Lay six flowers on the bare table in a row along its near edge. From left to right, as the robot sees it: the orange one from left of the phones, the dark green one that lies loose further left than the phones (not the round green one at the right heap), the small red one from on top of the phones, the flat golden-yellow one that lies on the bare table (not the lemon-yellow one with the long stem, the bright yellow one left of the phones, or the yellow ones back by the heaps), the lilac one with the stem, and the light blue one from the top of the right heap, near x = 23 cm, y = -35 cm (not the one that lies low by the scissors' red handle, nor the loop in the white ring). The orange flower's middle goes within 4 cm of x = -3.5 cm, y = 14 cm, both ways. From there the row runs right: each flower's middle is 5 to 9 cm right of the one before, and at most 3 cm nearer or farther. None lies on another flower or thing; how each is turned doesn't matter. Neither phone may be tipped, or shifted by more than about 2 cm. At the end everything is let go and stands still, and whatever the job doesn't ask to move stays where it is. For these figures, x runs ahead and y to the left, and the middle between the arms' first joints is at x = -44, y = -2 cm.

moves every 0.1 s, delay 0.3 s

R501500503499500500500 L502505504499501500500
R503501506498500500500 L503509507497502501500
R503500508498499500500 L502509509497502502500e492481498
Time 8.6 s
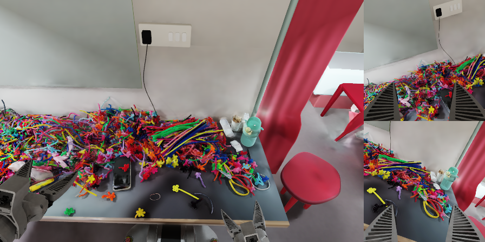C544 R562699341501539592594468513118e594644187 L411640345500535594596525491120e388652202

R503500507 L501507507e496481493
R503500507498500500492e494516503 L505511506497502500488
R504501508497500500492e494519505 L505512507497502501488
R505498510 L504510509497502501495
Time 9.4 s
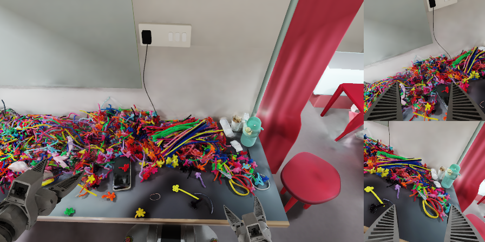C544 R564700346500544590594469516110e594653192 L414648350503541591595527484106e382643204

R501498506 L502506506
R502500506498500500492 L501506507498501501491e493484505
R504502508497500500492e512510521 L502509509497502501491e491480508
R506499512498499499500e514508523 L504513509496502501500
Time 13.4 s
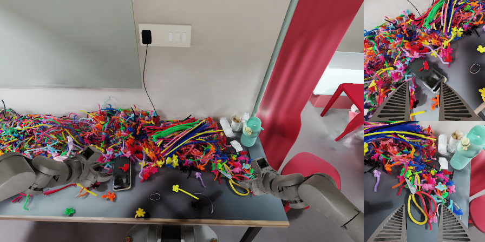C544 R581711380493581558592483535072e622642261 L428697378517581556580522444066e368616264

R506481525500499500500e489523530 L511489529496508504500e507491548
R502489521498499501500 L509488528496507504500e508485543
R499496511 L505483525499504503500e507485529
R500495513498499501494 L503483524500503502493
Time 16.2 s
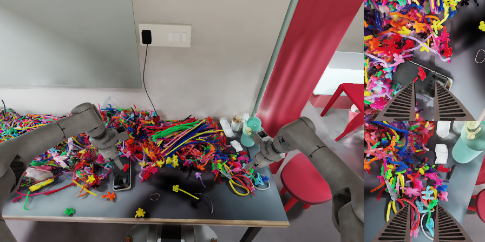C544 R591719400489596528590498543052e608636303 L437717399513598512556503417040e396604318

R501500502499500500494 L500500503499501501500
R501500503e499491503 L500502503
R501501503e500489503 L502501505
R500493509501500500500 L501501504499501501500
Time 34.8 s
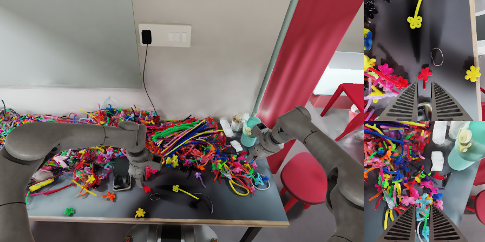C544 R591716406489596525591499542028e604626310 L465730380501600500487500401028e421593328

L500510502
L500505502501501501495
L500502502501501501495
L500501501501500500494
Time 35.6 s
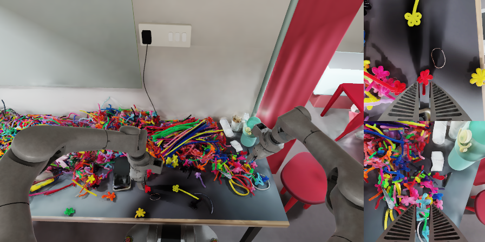C544 R591716406489596525591499542028e604626310 L465736380501600500487500401020e422596329

L500501501500501500495
L500500500500500500495
L500500500500500500495
hold
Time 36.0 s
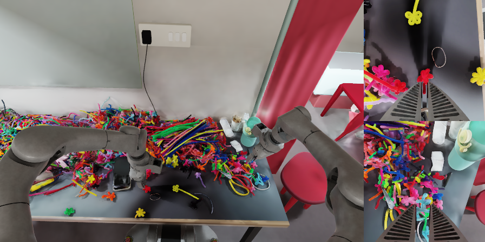C544 R591716406489596525591499542028e604626310 L465736380501600500486500401010e422596329

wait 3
L500494500
L500487500
L500467501
L500450501
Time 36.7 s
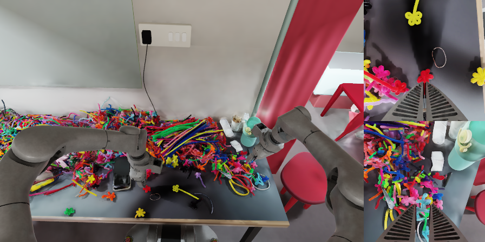C544 R591716406489596525591499542028e604626310 L465736380501600500486500401003e422595329

L501464503
L500486503
L499498499
hold
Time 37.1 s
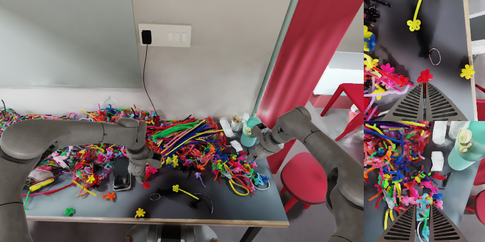C544 R591716406489596525591499542028e604626310 L465724380500600500485500401003e421589326

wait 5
L507500497500505500500e501500500
L522500489501519499500e500500500
L540500476501536498500e499499499
L546500460500547498500e498499499
L539500451499549500500e497499499
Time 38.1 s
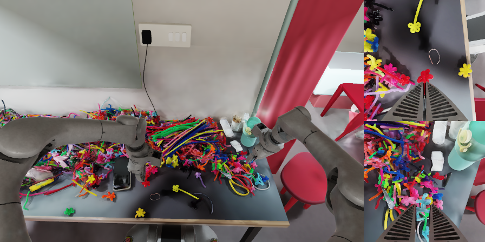C544 R591716406489596525591499542028e604626310 L466722379500600500480500402003e420587325

L526500453499543501500e498500499
L514501467499529501500e498500500
L506501485500512501500e499501500
L503500497500503500500
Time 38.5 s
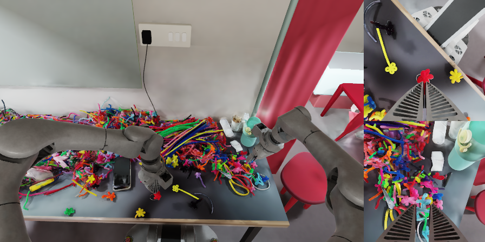C544 R591716406489596525591499542028e604626310 L481721363501600500426501433003e420587325

hold
hold
hold
hold
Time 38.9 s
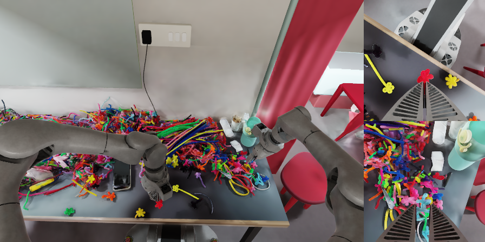C544 R591716406489596525591499542028e604626310 L483721356500600499416500446003e419587325

hold
hold
hold
R497499501500498500500e500499500
R487497502502491499500e502497498
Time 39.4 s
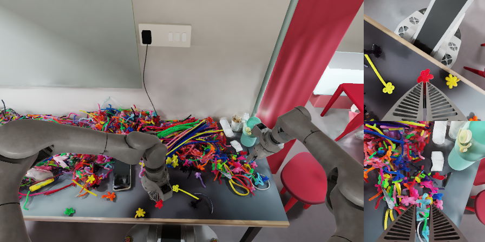C544 R591716406489596525591499542028e604626310 L483721356500600499415500447003e419587325

R473495503504483498500e505494495
R458494498505475497500e508492493
R445495488505468497500e510490490
R434498471504462499500e511489488
R429500454502459499500e512489487
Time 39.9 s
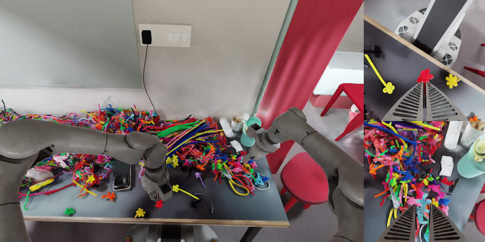C544 R584716406487596526582496557028e605625308 L483721356500600499415500447003e419587325

R430502438499458500500e511490487
R437504424497459500500e510491487
R449504420496463500500e510491487
R461502424496468501500e508493489
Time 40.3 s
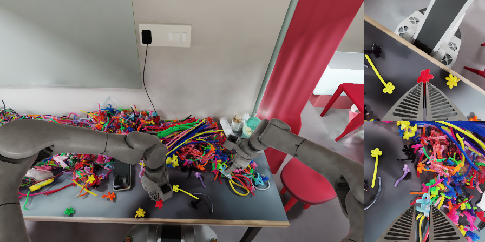C544 R558717392478596519541492591028e609621304 L483721356500600499415500447003e419587325

R474500439497475501500e506495491
R486498463498485500500e503497495
R494498486499494500500e501498499
R498500498
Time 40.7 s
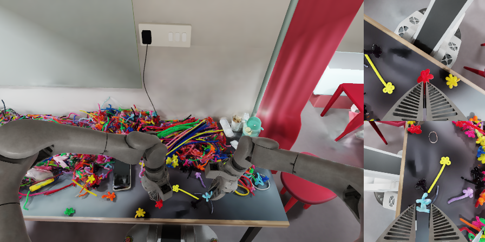C544 R538720361473596500492498600028e612618299 L483721356500600499415500447003e419587325

hold
hold
hold
hold
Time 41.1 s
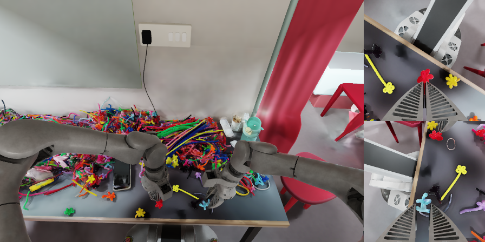C544 R536719355473596496484499599028e613618298 L483721356500600499415500447003e419587325

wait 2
R500506499 L500506500
R500512499 L500512500
R501516500 L500515500
R501517500 L500516500
R500516499 L500515500e509502503
R500515499 L501515500e510501503
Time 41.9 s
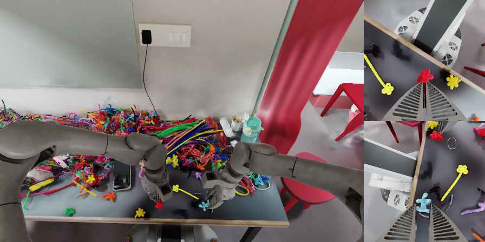C544 R536722355473596496483499599028e613619299 L483724356500600499415500447003e420589326

R500516500 L503512500
R500515500 L502512500
R500513499 L500512499
R500512499 L500511500
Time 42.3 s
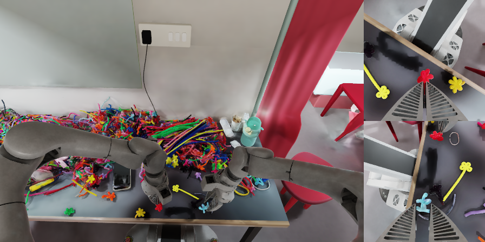C544 R536728355473596496483499599028e612621299 L483730357500600500415500447003e422591327

R500510500 L501509500
R500507500 L501507500
R501504500501500500519 L500504500501500500527
R501503500501500500519 L500502501501500500527
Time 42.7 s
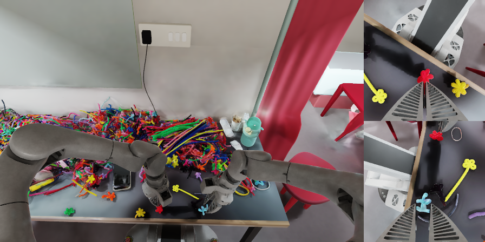C544 R536732355473596496483500599028e612622300 L483734356500600499415500447003e423593328

R500502499500500500511 L500501500500500500516
R500501500
hold
hold
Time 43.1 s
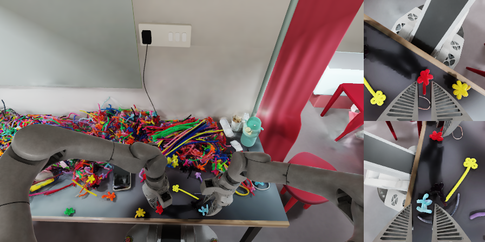C544 R536733355473596496483499599044e612623300 L483735356500600500415500447027e424594328

hold
R501493500 L500493500
R502486501 L500486500
R505466503 L500465499500500500519
R507449504 L501448499500500500519
R504463507 L501464502501500500510
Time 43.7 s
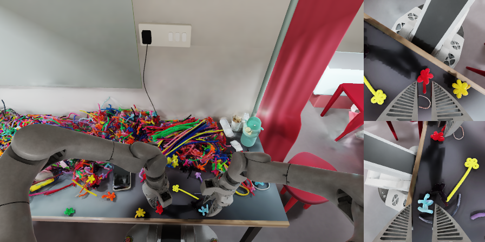C544 R536732354473596496483500599045e612622299 L483734357500600500415500447028e423592328

R501485506 L500487502
R500496501 L499498499
R500497500 L499498499
R500498500 L499498499
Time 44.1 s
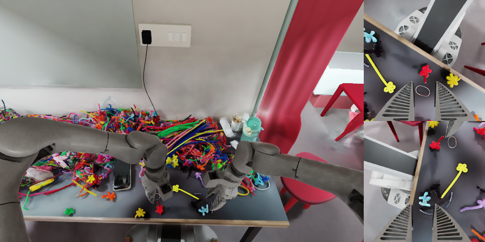C544 R538720355473596496483499598045e614618297 L483721357500600500415500447046e421585325

hold
hold
hold
hold
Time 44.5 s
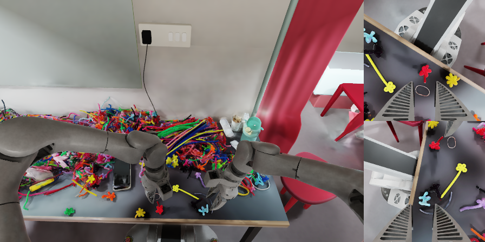C544 R538719355473596496483499599045e614618297 L483721357500600500415500447046e420585324

hold
L491500506500498500500e495500499
L467498520500493500500e483499494
L435494535500488500500e468497486
L405490542500483499500e455497478
L383488537500480497500e446499469
L371490521499478496500e441504461
L372496499498478494500e442511456
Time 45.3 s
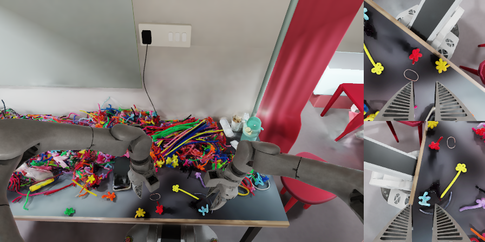C544 R538719355473596496483499599045e614618297 L464720365499600498422499437046e411585320

L383505476497480492500e447517453
L404512461497483491500e455521453
L429516455497486491500e465522458
L453516459498489492500e476519467
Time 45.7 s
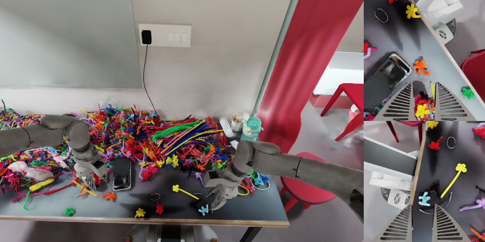C544 R538719355473596496483499599045e614618297 L414720368506600494444499417046e390588306

L474511474499494495500e486512479
L491502493e494505491
L497500499
L498500500
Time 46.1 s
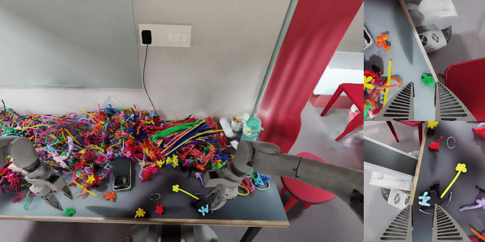C544 R538719355473596496483499599045e614618297 L388726351518598491460499408046e377595292

L498500500
L498500500
L498500500
hold
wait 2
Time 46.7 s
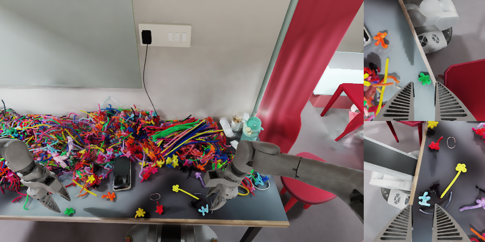C544 R538719355473596496483499599045e614618297 L386727350520598492461500408046e375596290

R497500501e498499503
R487499502500499501500e494496510
R473499505500498502500e487491520
R461500505499497502500e478487529
R451500504499497502500e470485535
R443501503499497501500e463483538
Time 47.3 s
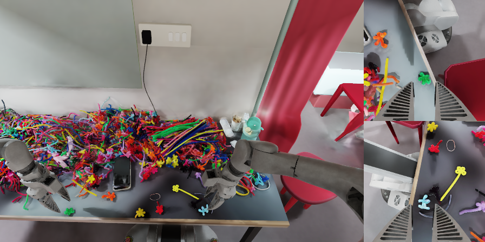C544 R534719355472596496483499599045e612616300 L386726350519598492461500408046e375596290

R439503501e455481538
R437506499500498500500e449481536
R438508497e446482531
R439508495501499499500e442483527
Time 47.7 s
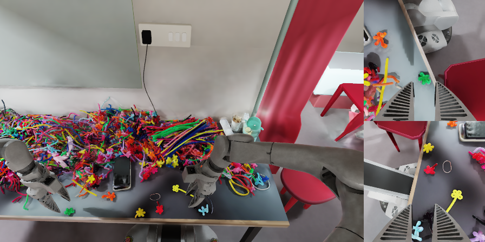C544 R513718357468595493481501598045e600610313 L386726350519598492461500408046e375596290

R442510493501500498500e442485521
R448512491502500497500e443488516
R455512491503500497500e450491510
R465511491502500498500e458493505
